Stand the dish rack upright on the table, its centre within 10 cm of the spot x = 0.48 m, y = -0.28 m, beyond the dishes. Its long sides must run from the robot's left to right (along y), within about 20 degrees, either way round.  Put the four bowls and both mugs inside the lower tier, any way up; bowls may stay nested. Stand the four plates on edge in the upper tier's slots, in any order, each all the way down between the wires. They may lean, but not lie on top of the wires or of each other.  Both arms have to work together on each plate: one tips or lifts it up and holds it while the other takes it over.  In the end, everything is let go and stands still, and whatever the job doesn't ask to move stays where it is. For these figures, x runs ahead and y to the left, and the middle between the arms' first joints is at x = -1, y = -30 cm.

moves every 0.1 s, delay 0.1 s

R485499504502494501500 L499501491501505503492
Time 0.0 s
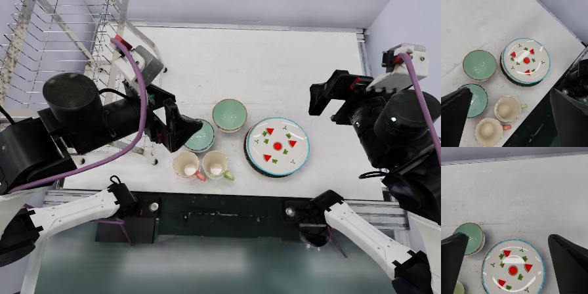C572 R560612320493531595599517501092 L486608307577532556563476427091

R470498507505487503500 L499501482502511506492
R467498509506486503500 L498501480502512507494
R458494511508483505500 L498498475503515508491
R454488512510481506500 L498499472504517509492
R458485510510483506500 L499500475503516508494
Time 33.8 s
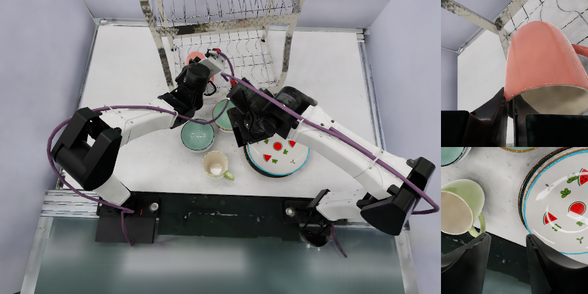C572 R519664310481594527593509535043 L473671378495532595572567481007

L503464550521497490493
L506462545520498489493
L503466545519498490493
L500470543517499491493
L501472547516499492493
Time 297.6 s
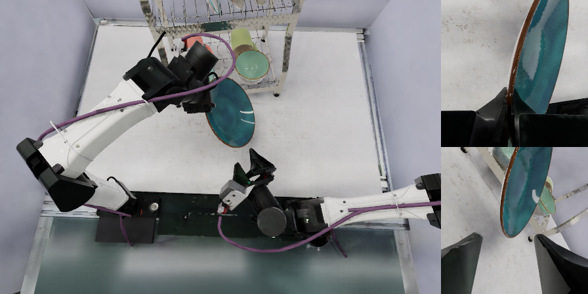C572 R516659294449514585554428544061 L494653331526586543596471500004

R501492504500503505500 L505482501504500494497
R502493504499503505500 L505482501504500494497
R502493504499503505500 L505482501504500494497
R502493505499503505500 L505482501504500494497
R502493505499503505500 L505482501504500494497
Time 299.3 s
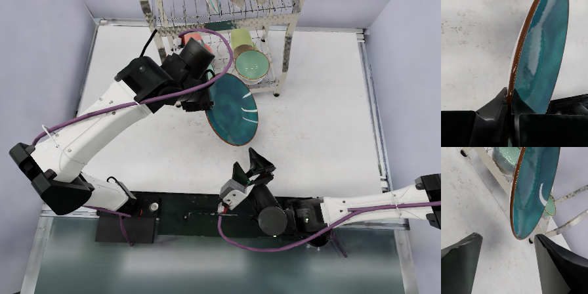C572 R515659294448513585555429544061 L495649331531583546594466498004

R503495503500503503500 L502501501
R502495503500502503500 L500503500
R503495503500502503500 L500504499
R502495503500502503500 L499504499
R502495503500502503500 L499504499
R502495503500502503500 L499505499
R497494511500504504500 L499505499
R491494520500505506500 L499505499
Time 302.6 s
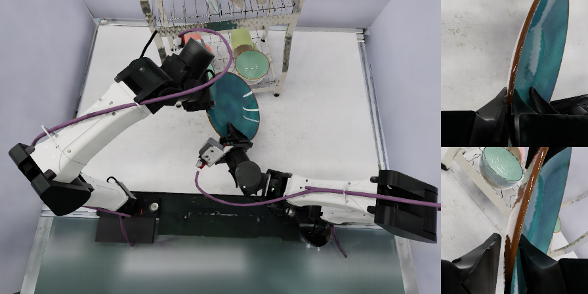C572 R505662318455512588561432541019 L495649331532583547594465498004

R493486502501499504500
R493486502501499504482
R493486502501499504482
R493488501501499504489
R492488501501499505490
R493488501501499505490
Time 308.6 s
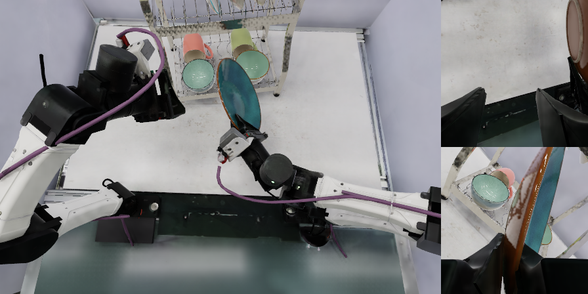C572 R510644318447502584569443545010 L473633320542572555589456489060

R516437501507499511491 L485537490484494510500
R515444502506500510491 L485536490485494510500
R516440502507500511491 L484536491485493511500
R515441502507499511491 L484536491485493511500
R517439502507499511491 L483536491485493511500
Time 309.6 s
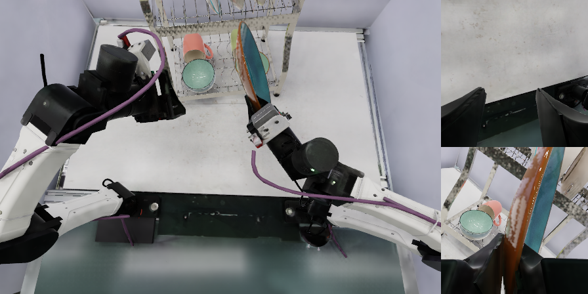C572 R517619320443487581577456546010 L473633320543573554589456488060

R517440503509498512491 L484536491485493511500
R517439504509497512491 L485533491486493510500
R520434509509496513491 L486525492489494507500
R518441506509498512491 L489513494493495504500
R515440508509497512491 L491506495496496502500
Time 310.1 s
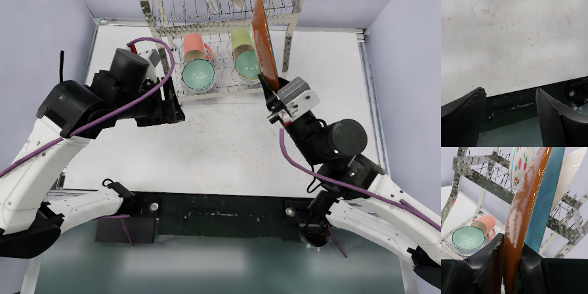C572 R523606326444480581580463546010 L471641319536580547592462494060

R512443510509496511491 L493504495497496502500
R513441516509495512491 L494504495497497502500
R514447512509498510491 L494504495497497502500
R514446511511497510491 L494504495497497502500
R513443513512496511491 L494504495497497502500
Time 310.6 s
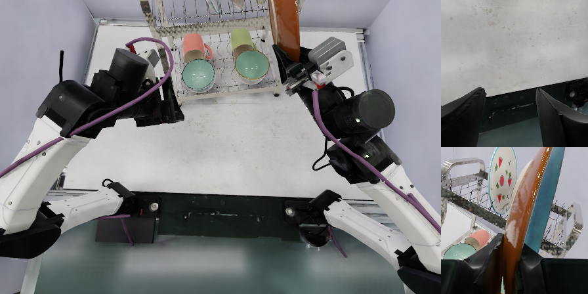C572 R528596334445475580583471548010 L471642319535581547593463495060

R514438519513496511491 L494504495497497502500
R515442514513499510491 L494504495497497502500
R514439513515499511491 L494504495497497502500
R513436512516498511491 L495504495497497502500
R515430519517498512491 L496502496
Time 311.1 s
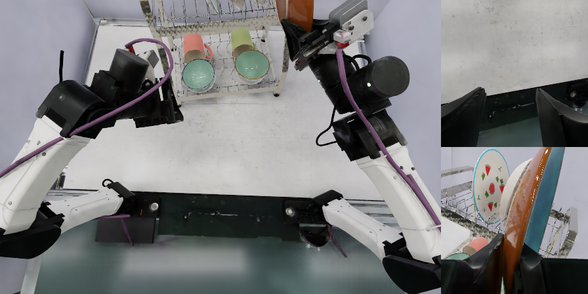C572 R532590345444474579583478551010 L470642318534582547593464497060

R514437513517499510491 L498501498
R513442515516500509491
R511444516516500508491
R511439524517500508491
R511444517517502507491
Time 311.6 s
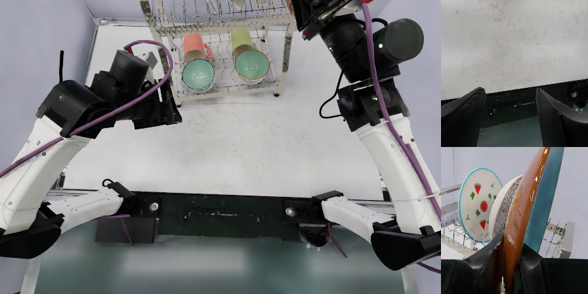C572 R535583357443469576582484555010 L469643318532583546594465499060

R510449518516503506491
R506453519515503505491
R505451527515503505491
R507454520515505505491
R507460522514506504491
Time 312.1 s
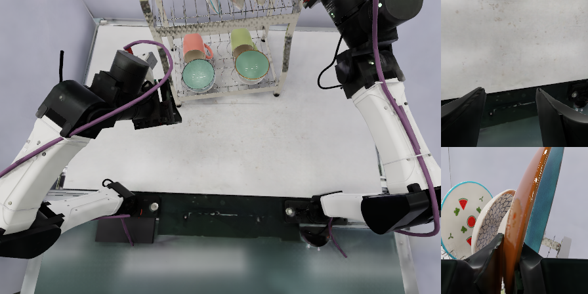C572 R535579371442467574581487557010 L469643318532583546594465499060

R505463520513506503491
R504459522513506503491
R506460520513506502491
R508464510512506502491
R509468506510506501491
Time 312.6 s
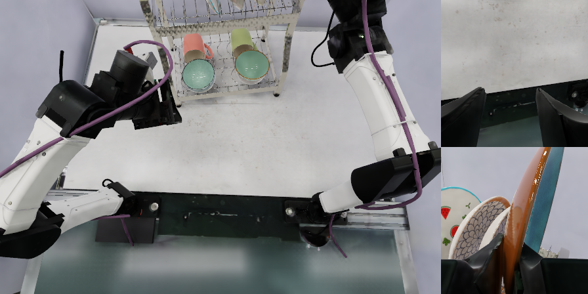C572 R533579383442466574581487558010 L469643318532583546594465499060

R509471503508506501491
R508471504508506501491
R508472504507506501491
R508474504507506501491
R508475504507506500491
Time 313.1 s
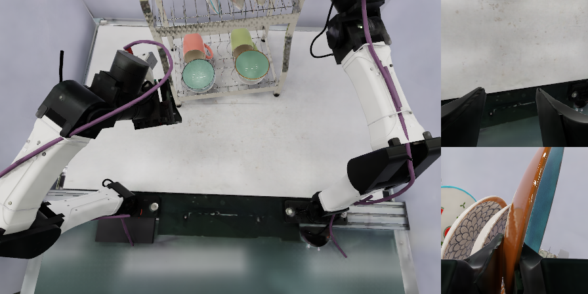C572 R533579387441469575581488558010 L469643318532583546594465499060

R509474503507506500491
R509473502508506500491
R509471500509506501491
R509469497510507501491
R509467495511506501491
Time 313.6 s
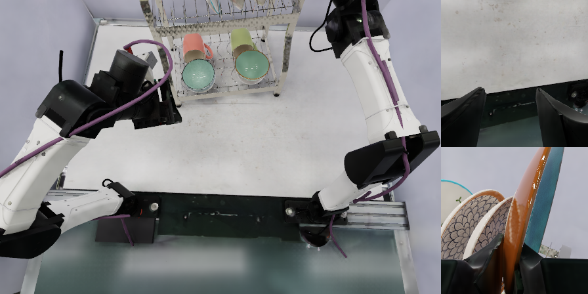C572 R532582391441473576580490559010 L469642318532583546593465499060

R510466494512506501491
R510464494512506502491
R510464494512506502491
R510464494512507501491
R510464494513507501491
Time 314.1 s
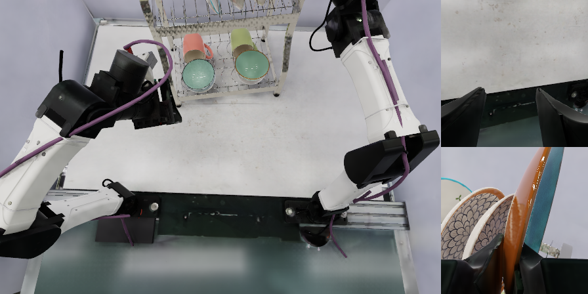C572 R532582391441474576580491559010 L469643318532583546593465499060

R510465494513507501491
R510465494513506502491
R510465494513507502491
R510465494513507502491
R510465494513507501491
R510466494513507501491
R510465494513507502491
R510465494512506502491
R510465494513507502491
R510466494513507501491
R510466494513507501491
R510465494513507501491
R510465494513507502491
R510466494512506502491
R510465494513506502491
R510465494513507501491
R510465494513507501491
R510465494513507501491
R509475494509507501491
R508484494505507500491
R507493495502508499491
R507500495499508498491
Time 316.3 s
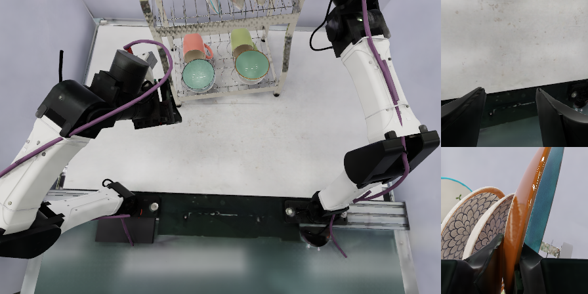C572 R532583391441476577580492559010 L469643318532583546593465499060

R507503495498508497491
R508502494498508497491
R509497492500508497491
R509493491502508497491
R510490491504507497491
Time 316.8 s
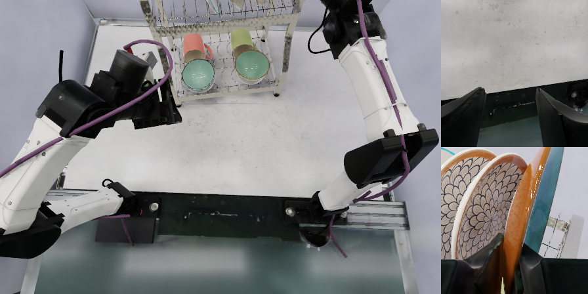C572 R533595392442490581581499558010 L469643318532583546593465499060

R511487490506507498491
R511483489508506498491
R511484489507506498491
R510486492507505498491
R508485493507505498491
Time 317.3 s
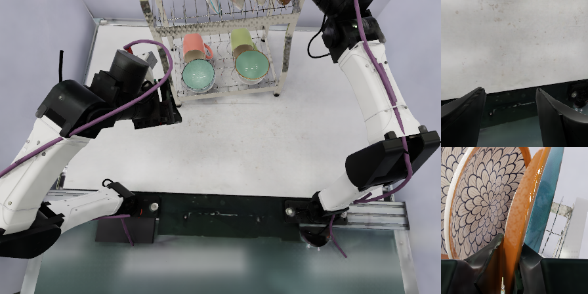C572 R534600391443495582582501557010 L469643318532583546593465499060

R508487494506505498491
R509490495506505497491
R509493495505505497491
R510495496504505497491
R510495496504505497491
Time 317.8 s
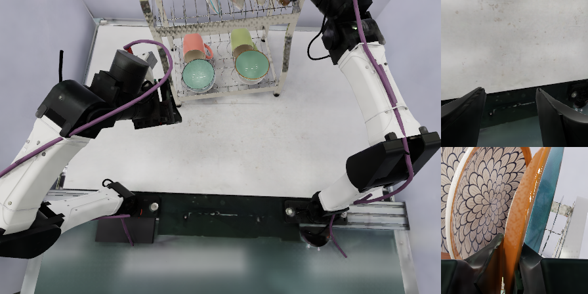C572 R534600391443495582582501557010 L469643318532583546593465499060

R510495496503505497491
R510495497503505497491
R509495497503505497491
R510494497503505497491
R510494497503506497491
R510494497503506497491
R510494497503506497491
R510494497503505497491
R510494497503505497491
R509495497503505498491
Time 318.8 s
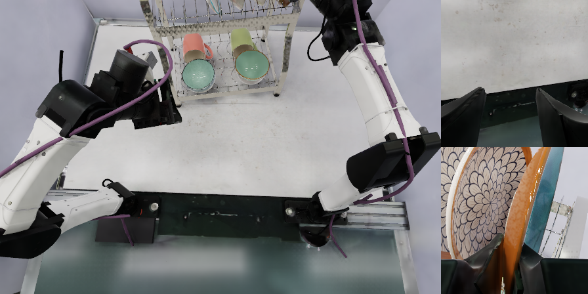C572 R534600391442494582582500558010 L469643318532583546593465499060

R509494498503505498491
R509494498503505498491
R509494498503505498491
R509494498503505498491
R509494498503505498491
R509494498503505498491
R509494498503505498491
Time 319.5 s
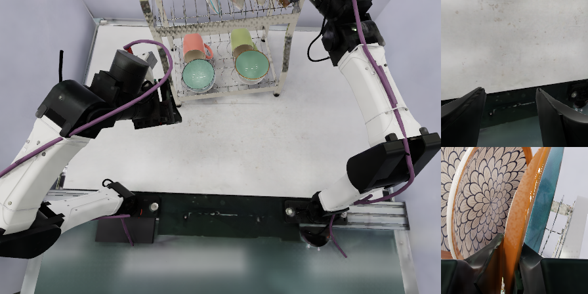C572 R534600391442494582582500558010 L469642318532583546593465499060

R509494498503505498491
R509494499502505498491
R508495500501505498491
R508495501501505499491
R508495501501505499491
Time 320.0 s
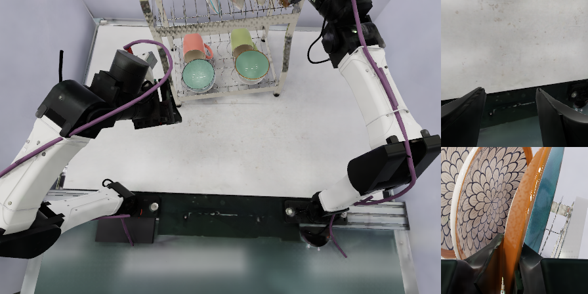C572 R534600390443494582582499557010 L469642318532583546593465499060

R506497502501504499517
R504498503501504499517
R512497490501504499517
R517501478
R515507481
